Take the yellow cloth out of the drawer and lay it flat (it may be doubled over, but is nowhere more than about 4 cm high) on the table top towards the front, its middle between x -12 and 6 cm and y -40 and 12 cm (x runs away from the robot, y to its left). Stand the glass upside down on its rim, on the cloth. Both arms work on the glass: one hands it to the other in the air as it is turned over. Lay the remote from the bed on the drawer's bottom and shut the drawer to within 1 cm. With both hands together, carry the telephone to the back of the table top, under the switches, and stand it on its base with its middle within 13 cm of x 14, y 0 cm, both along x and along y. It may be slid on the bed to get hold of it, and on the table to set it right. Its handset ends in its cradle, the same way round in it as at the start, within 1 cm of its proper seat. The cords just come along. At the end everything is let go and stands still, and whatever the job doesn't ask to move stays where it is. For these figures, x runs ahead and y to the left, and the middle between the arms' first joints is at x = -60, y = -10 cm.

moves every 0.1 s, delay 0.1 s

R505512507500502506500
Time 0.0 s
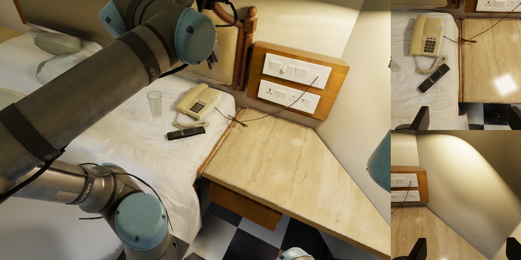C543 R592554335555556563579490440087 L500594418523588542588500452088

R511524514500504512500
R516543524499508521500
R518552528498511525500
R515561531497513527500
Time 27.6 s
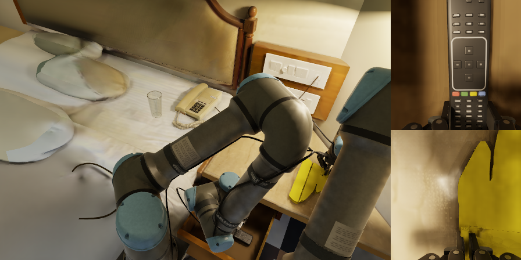C543 R633718416499600499414500551009 L527762382500600500450500414041

L499494500500500500540
L499487500500500500540
L499465500500500500540
L499448500500500500538
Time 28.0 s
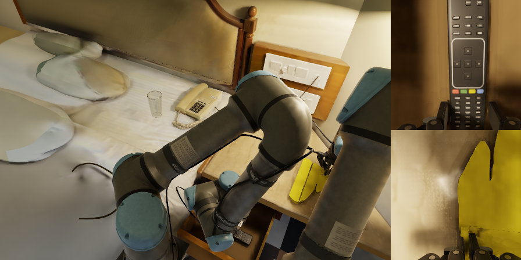C543 R633718416499600499414500551009 L526759382500600500449500414056

L499431500500500500527
L499427500500500500515
R491489499 L499424500
R481477497 L499425501
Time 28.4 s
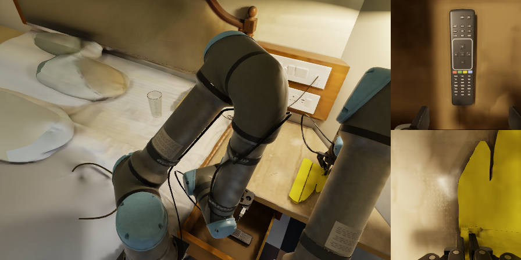C543 R633718416499600499414500550009 L526736382499600500449499414088

R470463495 L496426503500498499500
R467459494 L494426506500496498500
R465456494 L486429516501490495500
R464456493 L480433524501485493500
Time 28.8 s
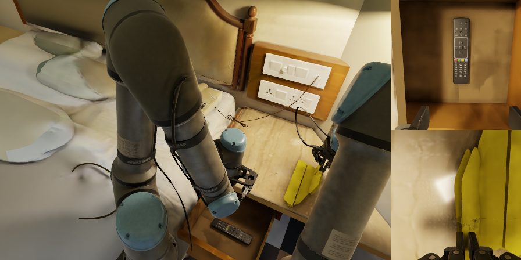C543 R623707414499600499414500550009 L524709383501600500452500412088

R461455492 L470443535501477490500
R459454491 L466450541500473489500
R454453489 L461456546500470488500
R451452488 L460457547501470488500
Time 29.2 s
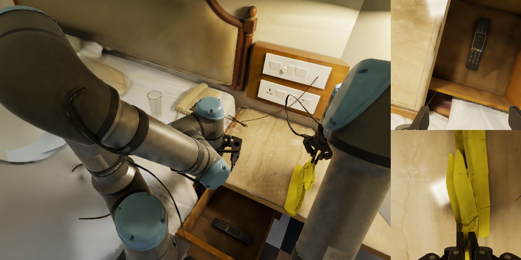C543 R609691411499600499414500550008 L513689395512599502479505402088

R447452485 L460457547501469488500
R446452485 L460457547501469488500
R444453484 L459459549501469487500
R444453485 L458462550502469487500
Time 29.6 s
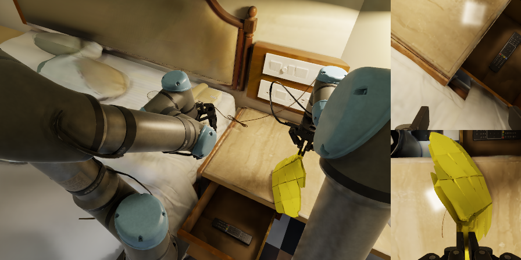C543 R587672405499600499414500550008 L497672415526596512523506403088

R444454485 L457469553505468486500
R444454487 L456474555507467487500
R440462489 L455484558510466487500
R437469491 L455489561511466487500
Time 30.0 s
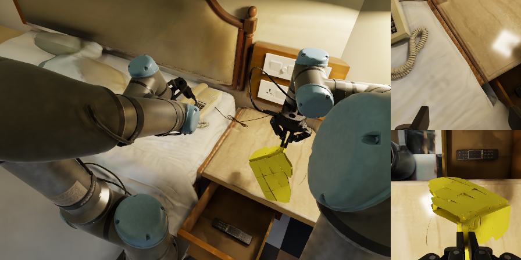C543 R569658401499600499414500550008 L484663432533590529556506417088

R434482494 L456501562513466487500
R434488497 L456507561514467488500
R434496500 L457515561516467489500
R435500500 L456519560517467490500
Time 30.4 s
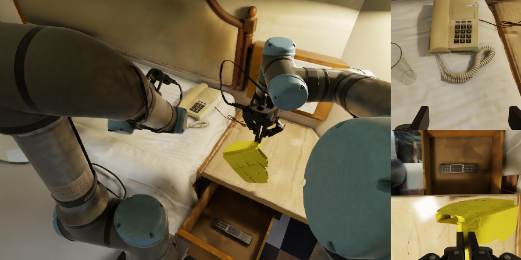C543 R546652399499600499414500550008 L468663454528578556586506449088

R437502500 L459521557517469491500
R439502500 L461519554516471492500
R454501501 L472514539512479494500
R468501501 L481510526508485495500
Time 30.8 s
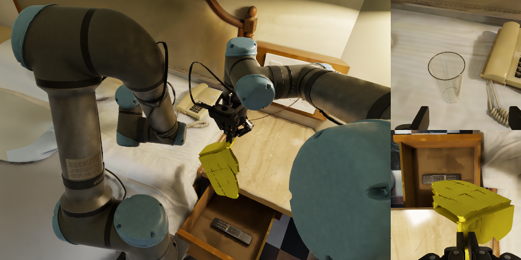C543 R523653399499600499414500550008 L454669475510561578599502485088

R486500501 L492504511503494498500
R494499500 L497501506
hold
hold
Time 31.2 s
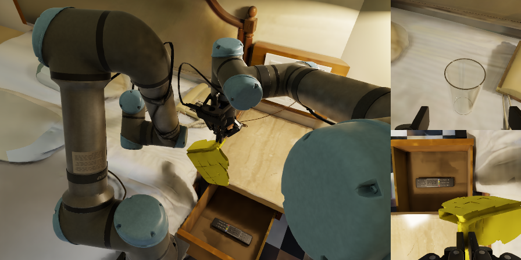C543 R518653399499600499414500550008 L450671479505558582600500494088

hold
hold
hold
hold
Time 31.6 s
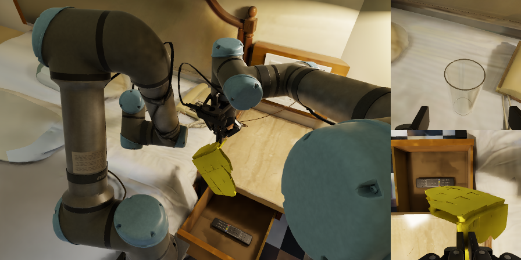C543 R518653399499600499414500550008 L451671479505557582600500494088

hold
hold
hold
hold
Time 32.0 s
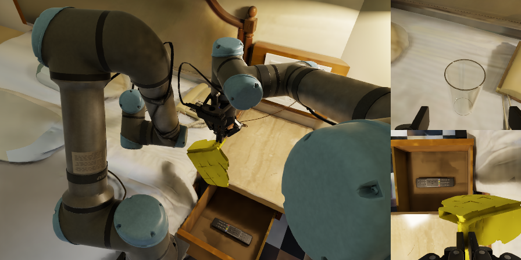C543 R518653399499600499414500550008 L450671479505557582600500494088

hold
hold
hold
hold
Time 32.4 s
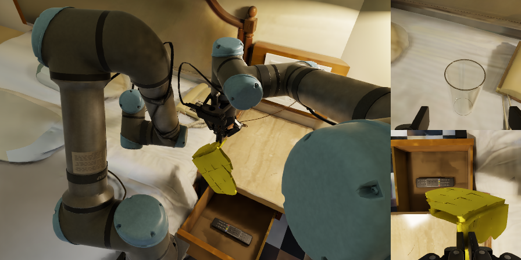C543 R518653399499600499414500550008 L450671479505557582600500494088

hold
hold
hold
hold
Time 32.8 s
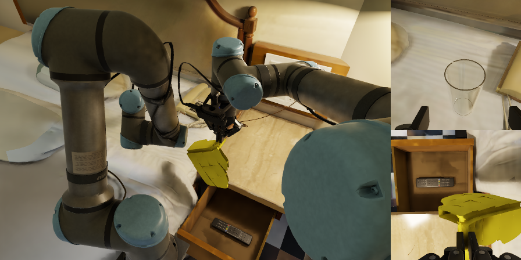C543 R518653399499600499414500550008 L450671479505557582600500494088

hold
hold
hold
hold
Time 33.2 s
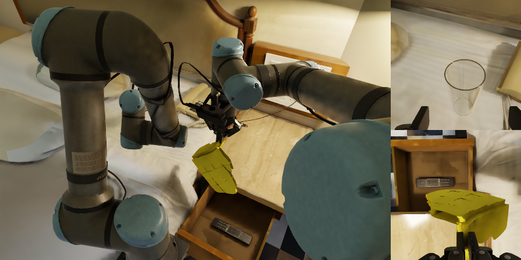C543 R518653399499600499414500550008 L450671479505557582600500494088

hold
hold
hold
hold
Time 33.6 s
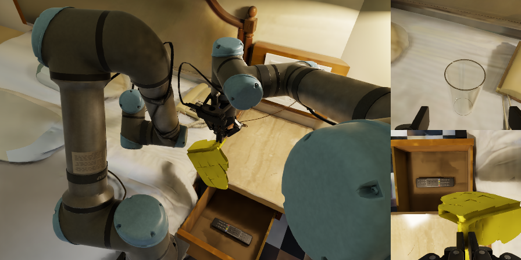C543 R518653399499600499414500550008 L450671479505557582600500494088

hold
hold
hold
hold
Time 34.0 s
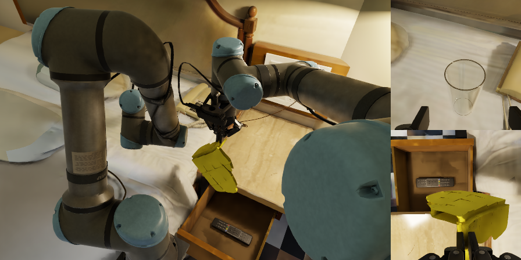C543 R518653399499600499414500550008 L450671479505557582600500494088

hold
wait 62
R510504510
R521509520
R534515532
